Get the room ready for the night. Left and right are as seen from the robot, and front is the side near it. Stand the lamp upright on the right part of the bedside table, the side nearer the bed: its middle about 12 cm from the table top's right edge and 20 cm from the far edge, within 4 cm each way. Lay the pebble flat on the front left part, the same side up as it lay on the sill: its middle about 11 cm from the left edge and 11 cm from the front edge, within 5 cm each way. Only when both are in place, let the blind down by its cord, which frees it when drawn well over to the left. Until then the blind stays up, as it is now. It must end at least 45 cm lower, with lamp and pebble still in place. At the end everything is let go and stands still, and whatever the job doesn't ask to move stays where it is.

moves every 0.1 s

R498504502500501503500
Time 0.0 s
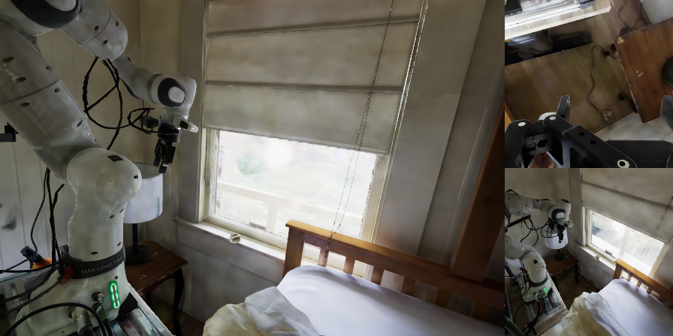C513 R421567466477597488445497584088e397467366

R497507503501503506500
R493514507502506511500
R490520511503508516500
R488528514504511521500
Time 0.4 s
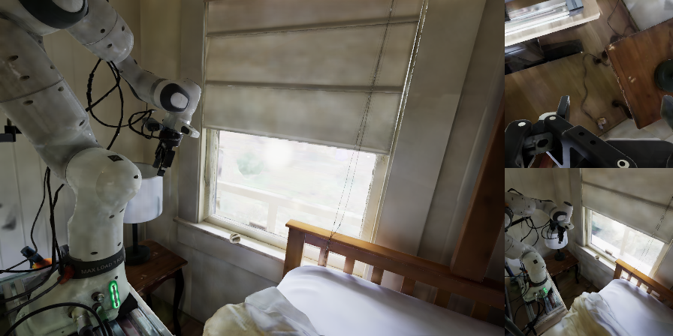C513 R419570468467594491451491586088e400466369

R486534517504513525500
R484538518503516526500
R484540520502518526500
R483542521501519525500
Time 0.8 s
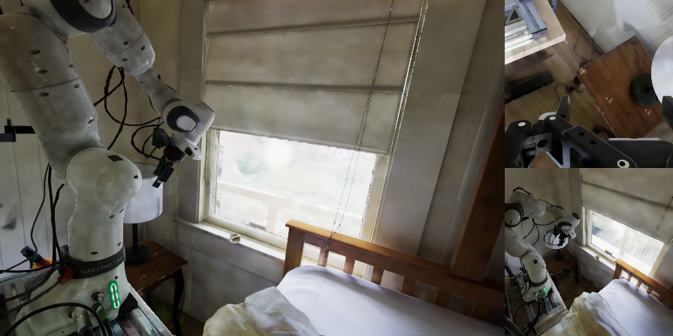C513 R414579472446584500466479592088e407464377

R483543522501520524500
R483545523499521523500
R483547523498522522500
R483549524496523520500
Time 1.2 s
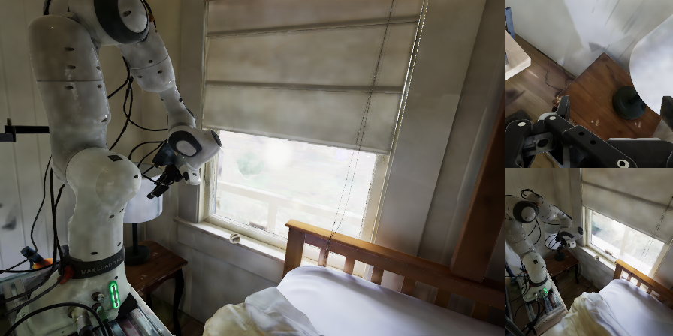C513 R409591478429569514493473596088e417463391

R483552525495524519500
R482555525494524518500
R482558527493524517500
R482562529492525516500
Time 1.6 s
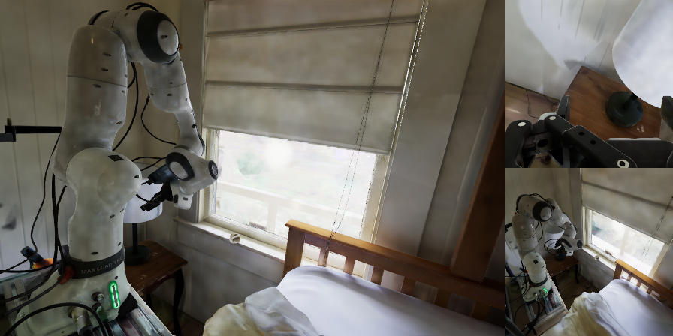C513 R403608484422554532525481595088e430469410

R482565533491525515500
R481571535491525514500
R479575537491525514500
R478579538492524513500
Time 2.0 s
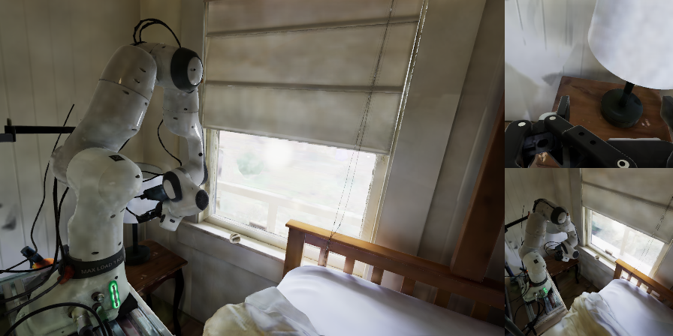C513 R398623492424546546548492587088e439480427

R477582538492522512500
R476583539494520510500
R475583541497519509500
R474581542500518508500
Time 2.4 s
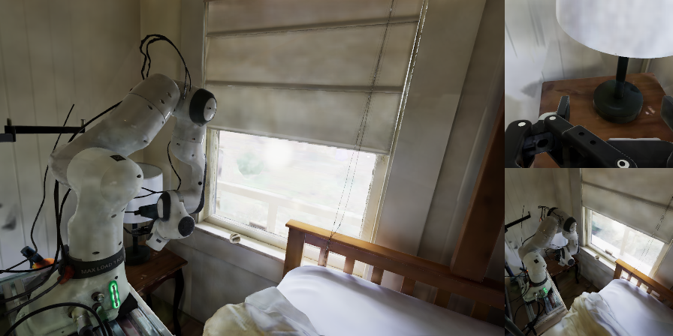C513 R391644501431541559566504575088e447501445

R474579543502517507500
R474578543505515506500
R473577544508514505500
R475571541509513504500
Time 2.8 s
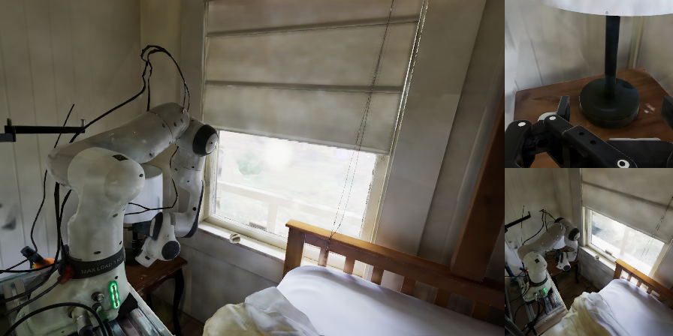C513 R383667514439534572577506563088e448529456

R477566537509511503500
R481555531509509501500
R485545527508508500500
R490532521506506500500
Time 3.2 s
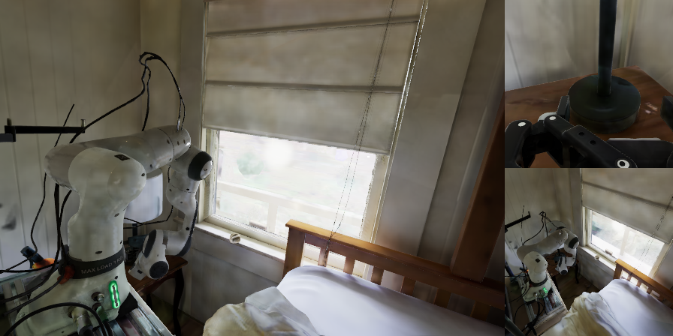C513 R377682522444527579582502557088e445549460

R493523517505505500500
R497513512503504500500
R499507508502503500500
R499504504
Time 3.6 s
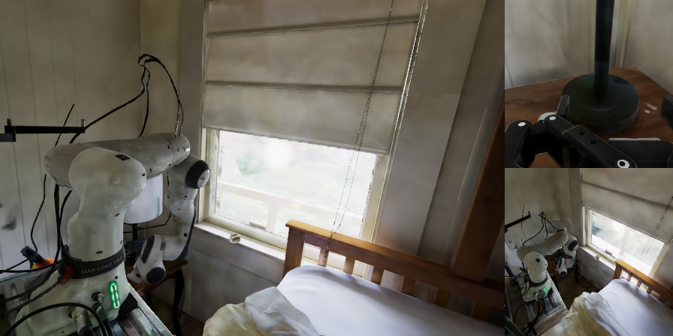C513 R376686525446525581583501555088e443556459

R499502503
R499501502
R499501501
R498502500
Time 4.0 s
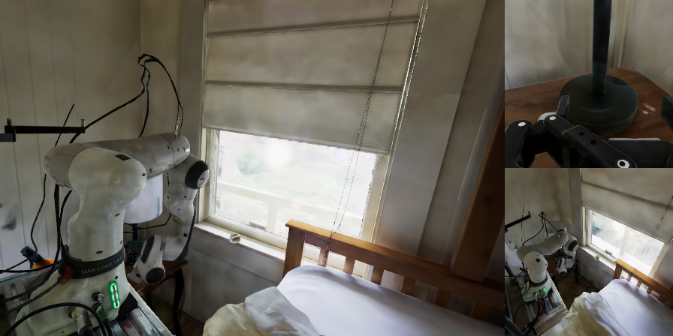C513 R376686525447525581584501554088e443556460

R498502499
hold
hold
hold
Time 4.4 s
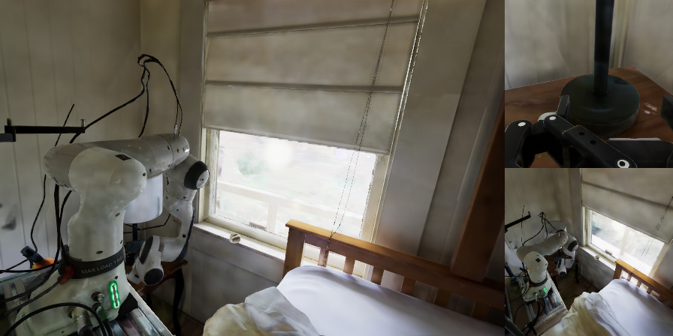C513 R375687525448524582584500554088e442557460

R502500500
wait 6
R493499510
R485499520
R472500538
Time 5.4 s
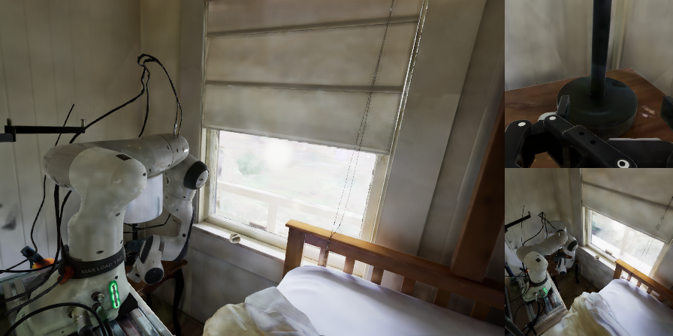C513 R375686528448523582584499554088e441557460

R461503551
R454506559
R452509562497499500500e447521506
R461511553497500500500e451520503
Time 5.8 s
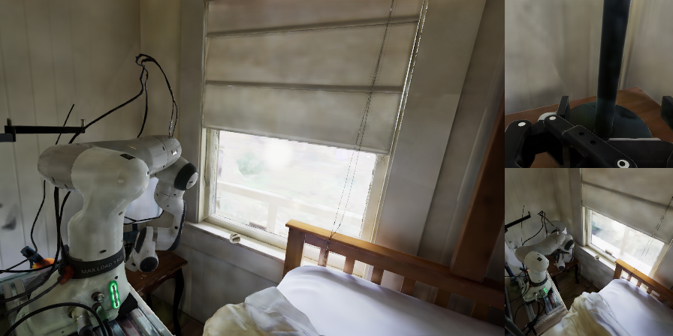C513 R362684544447522582584498554088e431560462

R471513542497500500500
R485514525496500500500
R499515514496501500500
R508514507496502500500
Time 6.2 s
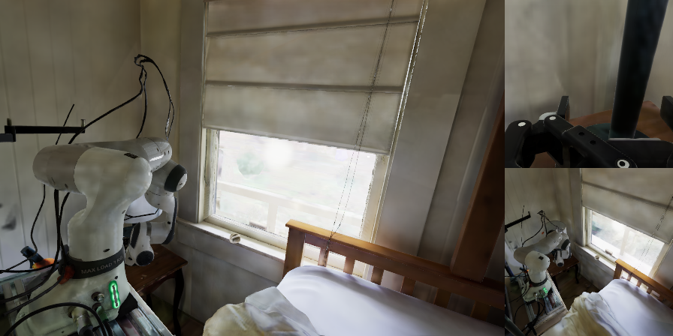C513 R355684552446522582583498555088e421563463

R510513503496502500500
R508511502496501500500
R506509502496501500500
R505506502497501500500
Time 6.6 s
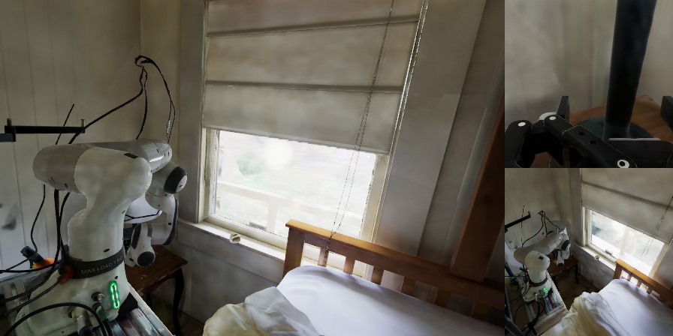C513 R356687553447524582584499555088e421564463

R503503501
R502501500
hold
hold
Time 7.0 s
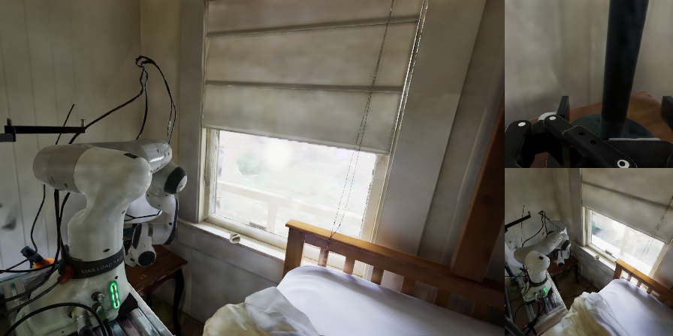C513 R357688553448525581584500554088e422564463

hold
hold
hold
hold
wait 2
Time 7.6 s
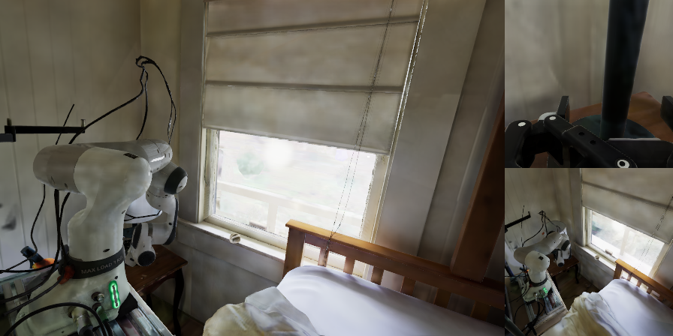C513 R357687553448525582584500554088e422564462

R500500499500500500460
R500500499500500500460
R500500499500500500460
R500500499500499500460
